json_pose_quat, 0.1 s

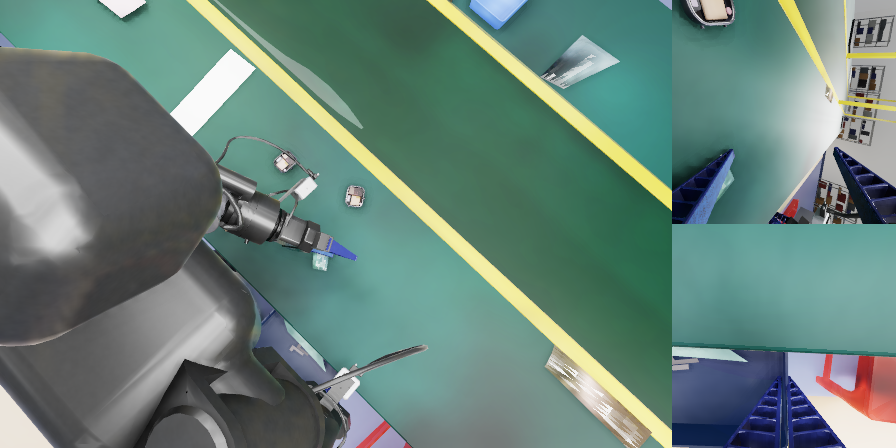R 4 -316 -52, 35 -1 -94, 7 -100 3, 7. L 212 -133 54, 40 -79 -46, 20 -41 89, 101. Camera 140 -190 944, 12 12 -99, 70 -71 0
{"right": {"position": [0.004, -0.316, -0.052], "rotation": [0.010, 0.984, 0.038, 0.175], "gripper": 0.007}, "left": {"position": [0.212, -0.133, 0.054], "rotation": [0.507, 0.831, 0.193, 0.123], "gripper": 0.101}}

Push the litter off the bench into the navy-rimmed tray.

{"right": {"position": [0.003, -0.301, -0.053], "rotation": [-0.007, 0.984, 0.035, 0.176], "gripper": 0.000}, "left": {"position": [0.185, -0.151, 0.053], "rotation": [0.513, 0.839, 0.154, 0.099], "gripper": 0.103}}
